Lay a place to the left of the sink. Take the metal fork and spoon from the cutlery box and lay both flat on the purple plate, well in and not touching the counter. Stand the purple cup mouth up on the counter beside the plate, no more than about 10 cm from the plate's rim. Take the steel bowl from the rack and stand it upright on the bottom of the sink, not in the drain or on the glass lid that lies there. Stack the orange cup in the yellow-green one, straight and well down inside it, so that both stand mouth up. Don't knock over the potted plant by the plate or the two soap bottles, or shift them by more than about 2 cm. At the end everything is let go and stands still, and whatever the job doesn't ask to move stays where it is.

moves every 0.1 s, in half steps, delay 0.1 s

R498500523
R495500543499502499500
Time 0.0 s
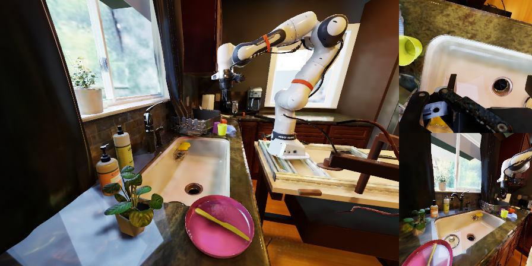C518 R544536478510599501502501400089e652442456

R489500592500506497500
R480498636501506496500
R472496676500508494500
R467496696500508492500
R464498704501510490500
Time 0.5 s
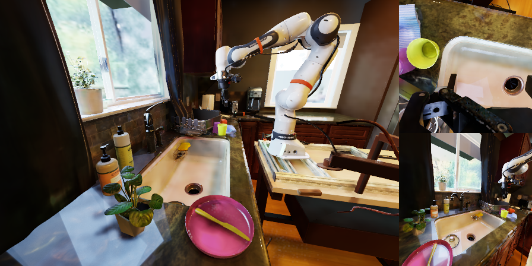C518 R543536495511599499497500400089e646440458

R461500707501508490500
R460500709500508489500
R460500709501508487500
R464500699501508487500
R467498685501506487500
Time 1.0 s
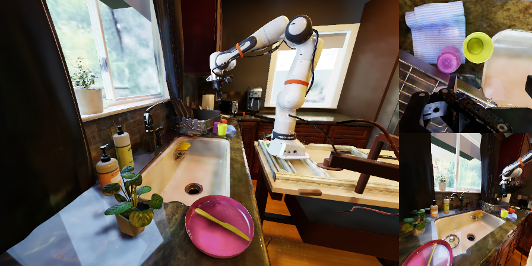C518 R538536531514599498489500401089e625438466

R472498642498504487500
R477494605496504490500
R481492560493502493500
R486490529493500496500
R492490511494498497500
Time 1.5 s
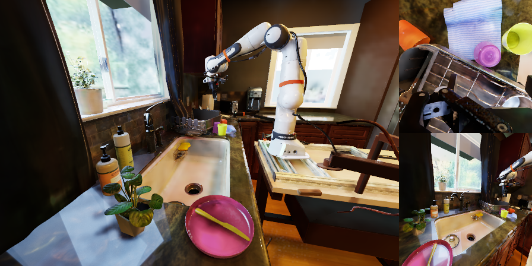C518 R535537554519598500485503401089e608442475

R496488501494498497500
R499490499494500500500
R499490499494500500500
R500492500
R500496503
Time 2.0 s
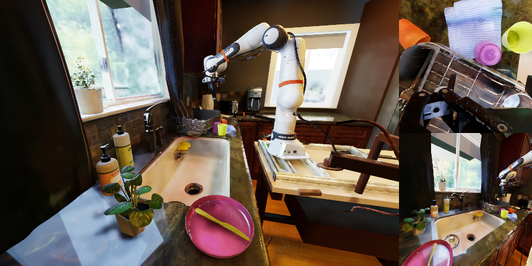C518 R534536555519598498485501401089e607442476

hold
hold
hold
hold
hold
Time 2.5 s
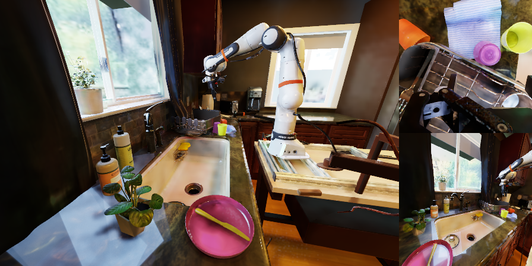C518 R534536555519598497485500401089e606443476

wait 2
R486512495497500503493
R469526489492500506493
R435558481485500513480
R406584479479498519485
R377608478476498524470
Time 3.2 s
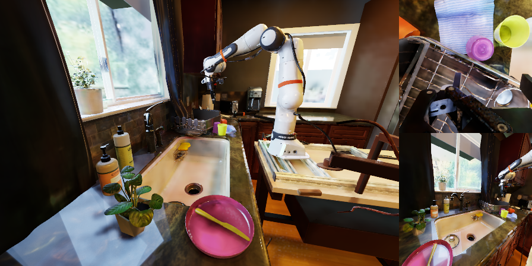C518 R529540552515598491485493401073e603444478

R360624479474498527480
R368630481478500526471
R381628482481500523479
R418614487488500516487
R446596490495500511500
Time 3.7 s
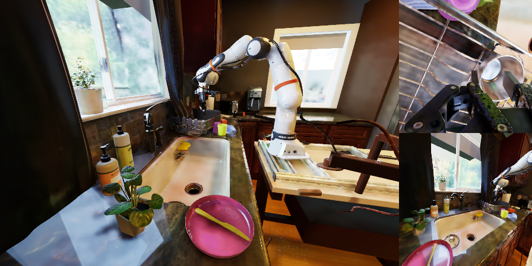C518 R508561545500596473488473404038e588452484

R467574494500500506500
R480556495
R486534497
R492518500504502504500
R500500500500500500500
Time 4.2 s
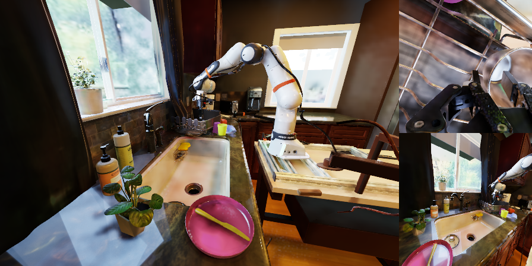C518 R503573543499595470489470405036e582458487

R500500500
hold
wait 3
R503502500500500500464
R504502499500500500464
R503500500500500500468
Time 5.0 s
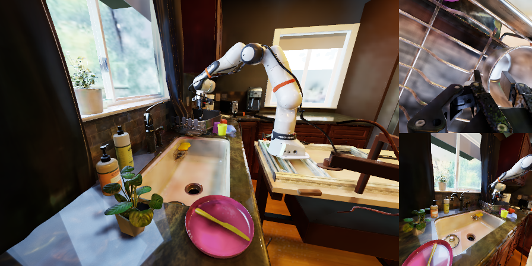C518 R503573543499595470489470405027e582458487

R503500500500500500477
R503500500500500500487
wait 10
R501478499
R501456499
R501406501
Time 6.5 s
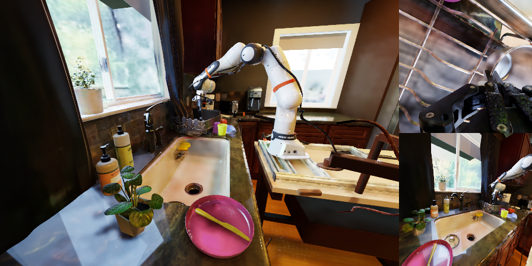C518 R503573543499595470489470405004e582457487

R499360504
R498326482
R501314459504500496496
R504358401507498493496
R504406354508496491496
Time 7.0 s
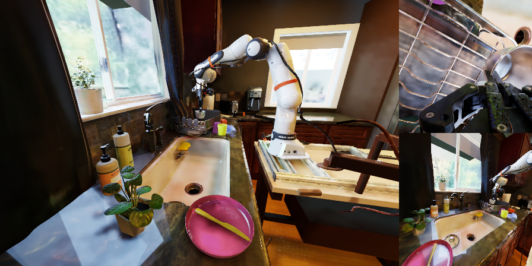C518 R502550539498595468492468406004e589452483

R504454317508494491496
R510482299508494491496
R515492300510494493496
R516494307513496496496
R516508316516496498496
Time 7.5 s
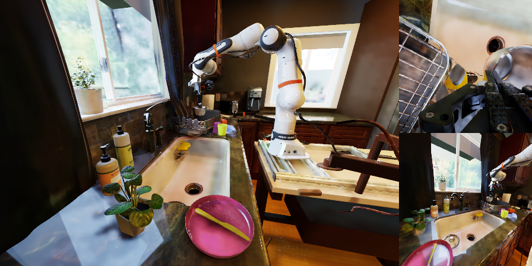C518 R501541506505595468498468405004e599444472

R515522320514496500496
R515562340513496501496
R516596360513498501496
R515638404511500503496
R514664436510502501496
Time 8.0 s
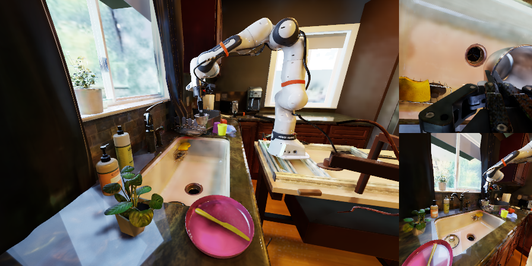C518 R503550472509596472504472404004e605441465

R508682474507504501496
R500692497504506501496
R493696510501506504496
R490698516501504504496
R489698517
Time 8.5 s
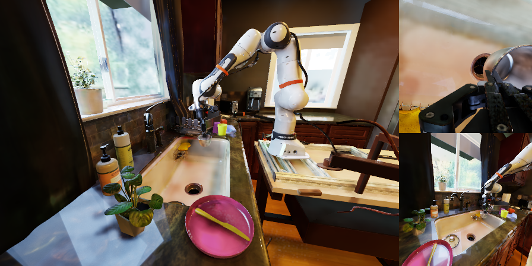C518 R508584468511596475503475403004e592446465

R489696520
R486694520
R483692520
R475670517500502506496
R472648515500502506496
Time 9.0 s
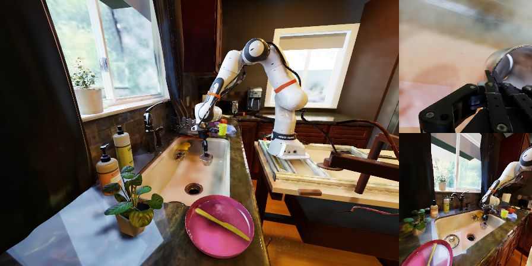C518 R511619471511596476503476403004e571461469

R469612509500502506496
R468584505499502507496
R465562502499502507496
R468550502500504508496
R470534502502504507496
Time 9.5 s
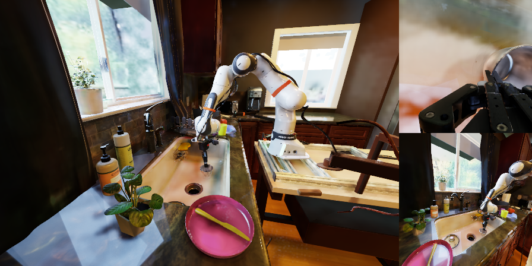C518 R511638472512596475503475403004e560475474

R476522502502502507496
R476512502503502506496
R476506502502502507496
R479504502503502506496
R482504502501502504496
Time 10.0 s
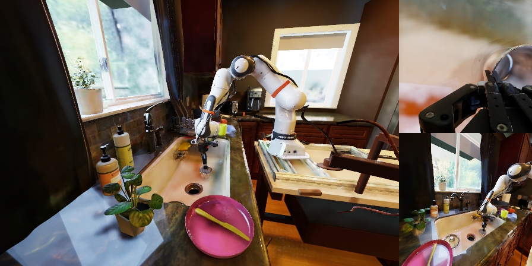C518 R510641472511596475503475403004e559478475

R484504502
R490504502
R494504500
hold
hold
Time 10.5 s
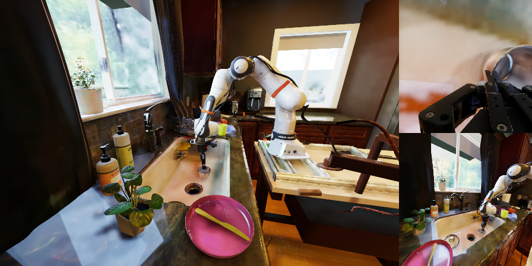C518 R508641473509597476503475403004e558479475

hold
R500498500500500500522
R500498500500500500522
R500498500500500500520
R501500499500500500511
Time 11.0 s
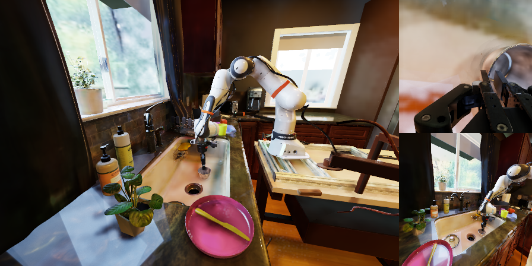C518 R507642473509597475503475403020e558479475

hold
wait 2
R500480506
R499458510
R497414514
R497372517
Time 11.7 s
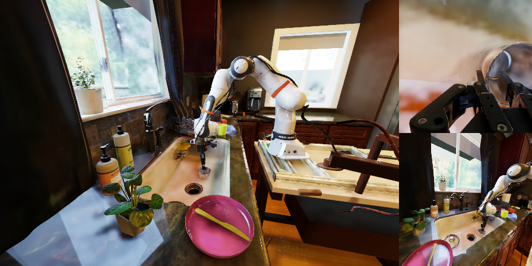C518 R506640473508597476503475403026e559477475

R509328505
R520300494
R529286481501500493500
R536282474503500491500
R542286474505502491500
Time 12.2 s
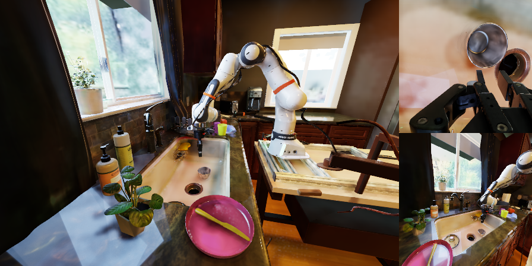C518 R501613472505596474505473404026e572462471

R545292477505502491500
R554298493510508493505
R558302509511512494505
R583336561523528500523
R602366604531540505520
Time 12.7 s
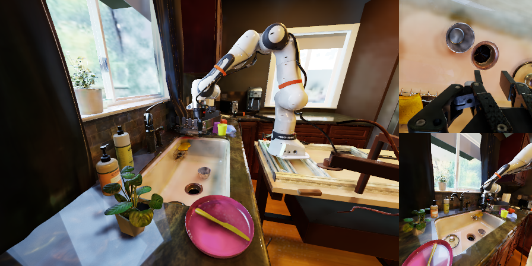C518 R501576468503597476503475403033e595445465

R624412642536552509531
R636442659537558516521
R635470666537560522521
R633484664536562526513
R629492660533560529519
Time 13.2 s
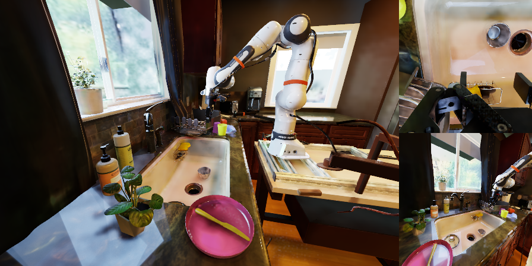C518 R517562495489599496474494404068e620438462

R625492659533560532512
R622492656532560533514
R619490653530558535507
R597506638525550532500
R579522623520544531500
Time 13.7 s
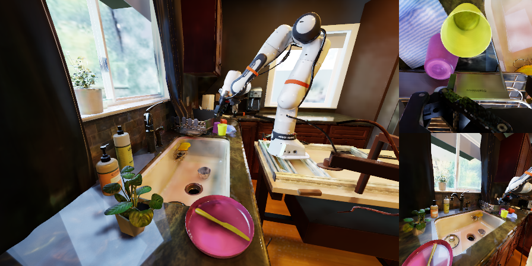C518 R537561527472593523442502419089e632438459

R544538584512528520500
R515552553504518510500
R496544524500508503500
R490530510
R490514504
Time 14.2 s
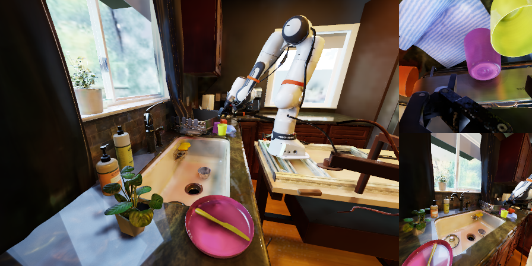C518 R544567541466588534430501429089e626438462

R493504504
R496500504
R499500504
hold
hold
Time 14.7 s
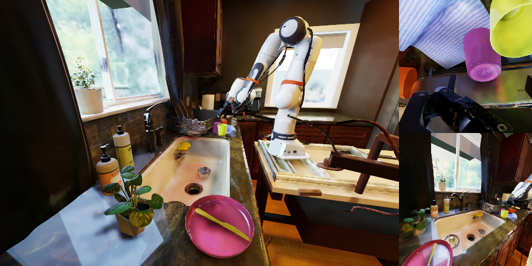C518 R544568541466588534430500429089e623438464

hold
hold
hold
hold
hold
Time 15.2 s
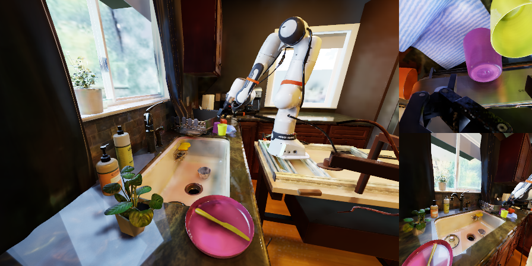C518 R543568541467588534429500429089e622438465

hold
R492516506
R485534513
R476554522
R471572527
R469576532
R469576532
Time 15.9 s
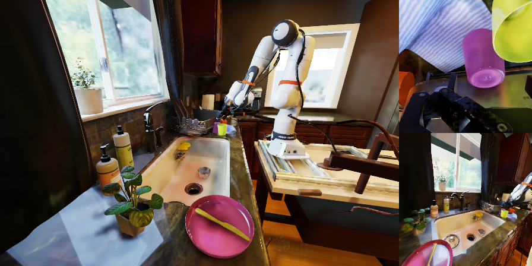C518 R541574543466588534429500430089e615440470

R474568527
R479558524
R488538519
R495520514
R500508511
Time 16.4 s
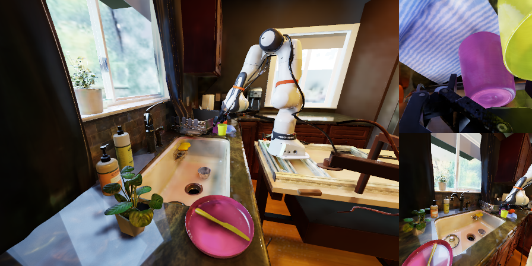C518 R536585547466588533429499430089e605444482

R503500508
R506498506
R507498504
R507498504
R507500504
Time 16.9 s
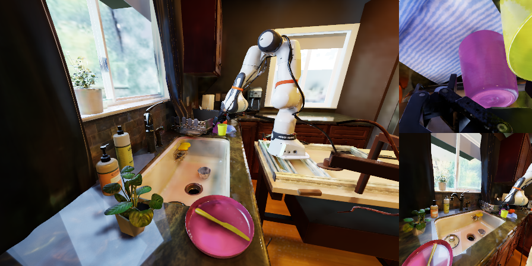C518 R536585548466588533429499430089e604445483

R506500503
R504500501
hold
hold
hold
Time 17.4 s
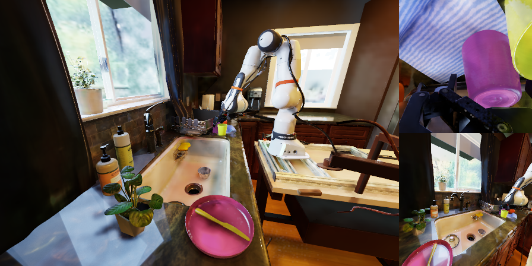C518 R536585548467588534429501429089e603445483

R501500499500502503460
R501500499500502503460
R501502499499502501460
R503504497499502501460
R501502499499502501460
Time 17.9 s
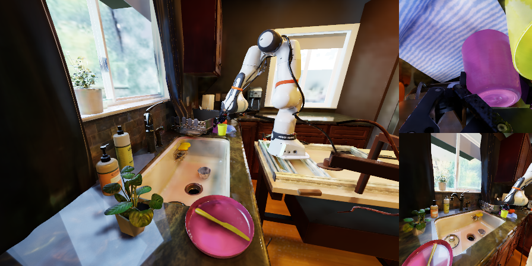C518 R537585548466588534429501429065e603445483

R500502497499502501460
R500502497499500501460
R499502496499500501460
hold
hold
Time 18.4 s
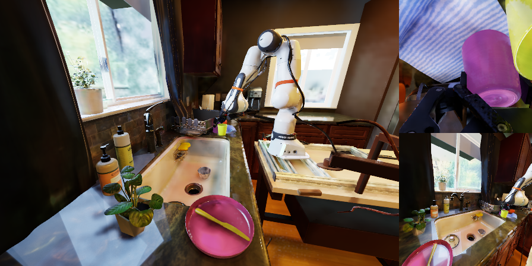C518 R537585548466587534429500430064e604445483

hold
hold
hold
hold
hold
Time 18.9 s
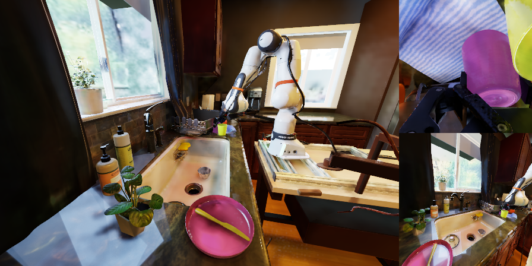C518 R537585548466587534429500430064e604445483

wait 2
R511488508499502499490
R522474515499506499490
R536458523500508497490
R547442529500510497490
R546410525496510493490
R541384520493508490490
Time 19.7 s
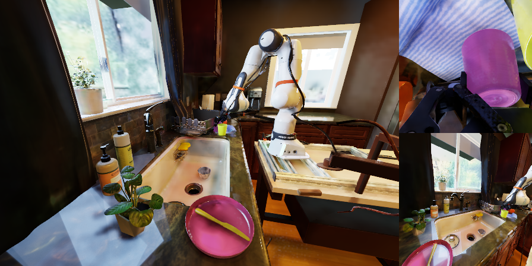C518 R539583551467588535427499432064e607444481

R530356509488506486490
R517338503486504486490
R502340460476502485490
R493350424469502484490
R478392370460500484490
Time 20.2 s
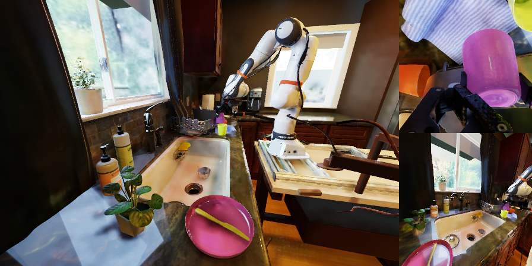C518 R543563551477593527425500434064e620438464

R464428330454500487490
R454458303450502488490
R451474292447502488490
R455480290446504487490
R459482291445504485490
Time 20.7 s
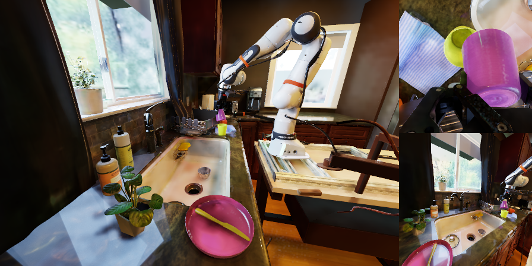C518 R538555521489599501423492436064e628438452

R468486291443506481490
R475490290443506478490
R485498291440508473490
R490508291440508470490
R500516292439510466490
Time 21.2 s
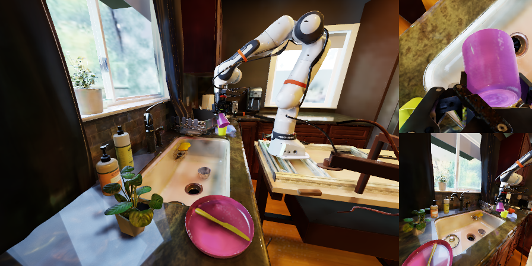C518 R536558483504595470418485444064e627438452

R507522293438512463490
R513524296436512460490
R516526296437512459490
R519526296436512457490
R519528296437512456490
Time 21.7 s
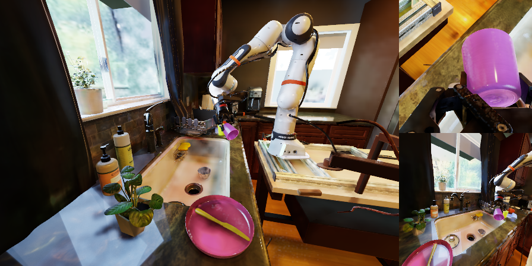C518 R542566447523576439411490455064e615439459

R519532302438514457490
R516536307440514459490
R506556358454512470490
R493574410467508482490
R475568454480506495490
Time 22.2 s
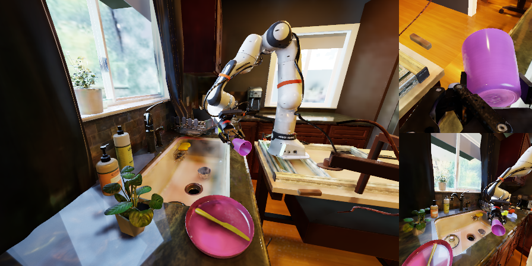C518 R551577416535547419408502461064e595445467

R463558475484506502490
R460542484489506506490
R462532488492506509490
R463516492495506509490
R466504492495506509490
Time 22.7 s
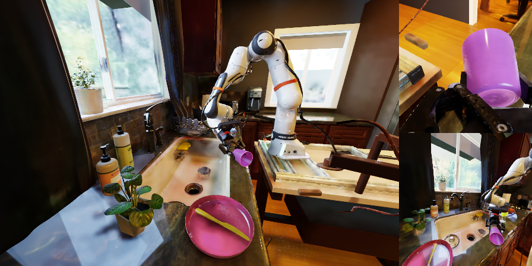C518 R551588412537541417408504462064e581453473

R467496494495506509490
R467494494495506509490
R470492493495506509490
R470494493495506509490
R477494495496504507490
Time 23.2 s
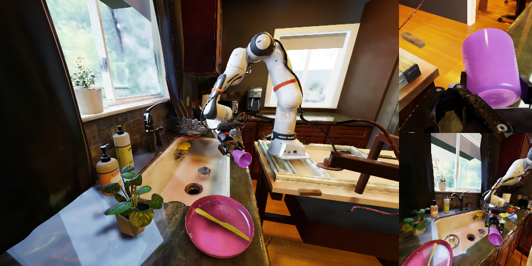C518 R550589412535541416407503463064e580454473

R486494495
R493496496
R500496497
R501496499
R503496500
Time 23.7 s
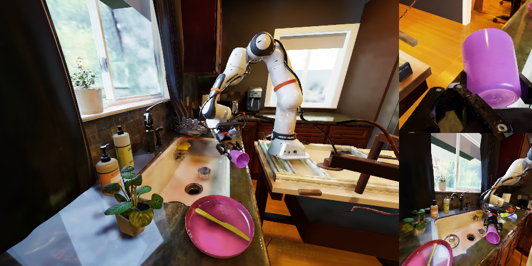C518 R547589411533541415407500464064e580454473

R503496500
R503496500
R503496500
R503496500
hold
R501498501500500500524
R501500501500500500524
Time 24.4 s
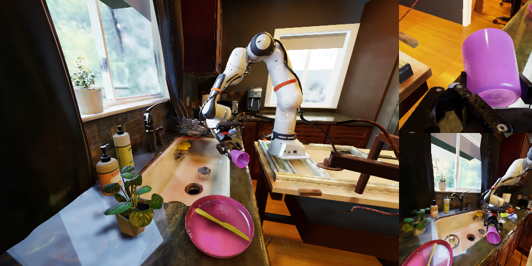C518 R547589411533540415407500464064e580454473

R501500501500500500524
R500500503500500500517
R500500503500500500508
hold
hold
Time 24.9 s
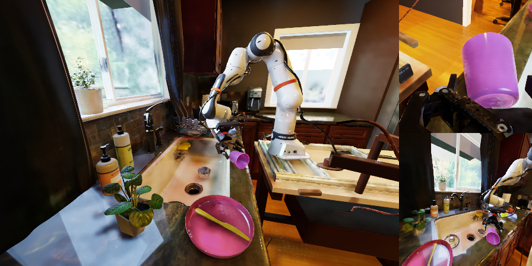C518 R547589411533540415407500464089e580454472

R500500500509500503500
R501500499519500507500
R503500497538500515500
R503500494557500522500
R510494490577500527500
R513488490591500532500
R515482493598502536500
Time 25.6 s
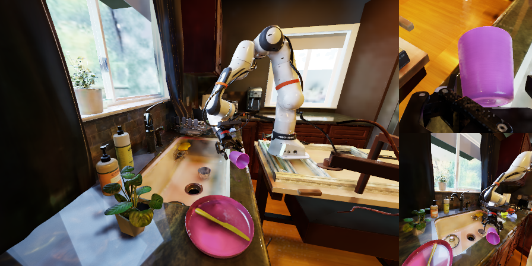C518 R546590410529561426407500463089e588448465

R517480500600502541500
R516482510598502542500
R512484517596502542500
R505490518590504542500
R497496514586504541500
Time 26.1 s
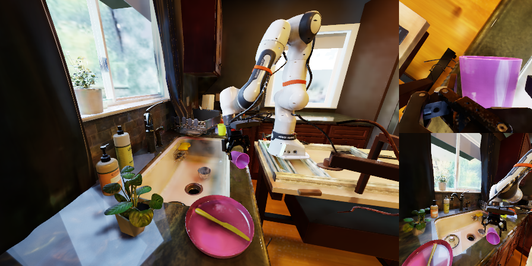C518 R548589407514595474408503462089e612440450

R493500510581504542500
R489502506583502544500
R484502499584502545500
R483500492587500545500e352532532
R477498478584500545500e308550532
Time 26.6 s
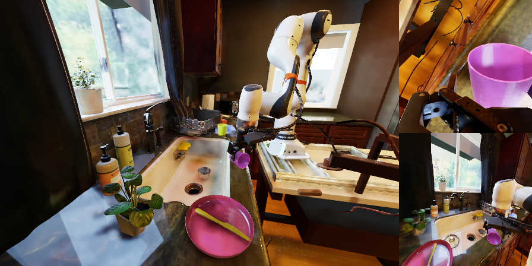C518 R552590412498598521407506463089e615440445

R465494464579500548500e282570515
R459496450559500543500e301574500
R468506441540500533500e335574478
R481518448519502518500
R488520461506500506500
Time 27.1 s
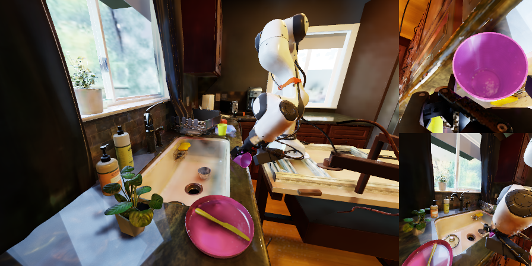C518 R549588413478576561407502464089e594446446

R489514468
R490508470
R492504470496496504500
R495504470496496504500
R498504476
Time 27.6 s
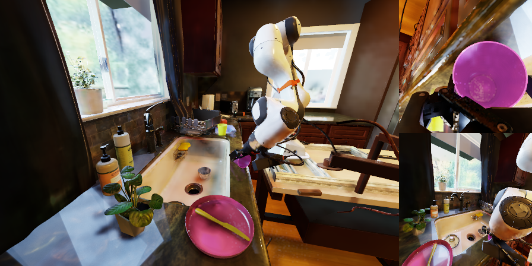C518 R548589411478575563406501465089e587450445

R500504483
R498504493
hold
hold
hold
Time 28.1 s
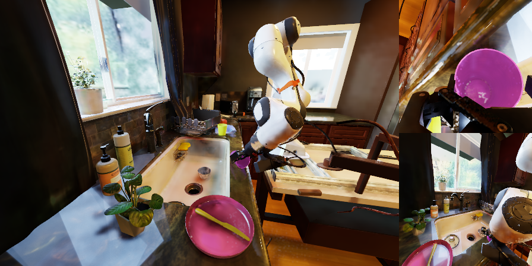C518 R548590408476575561407500464089e586451444

hold
hold
R501498501500500500460
R501500499500500500460
R501500499500500500460
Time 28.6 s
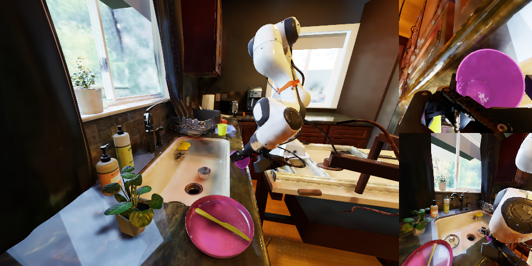C518 R548590408476575562407500464080e586451444

R501500499500500500460e508496494
R501500499500500500460e508496494
R503500500500500500460
hold
hold
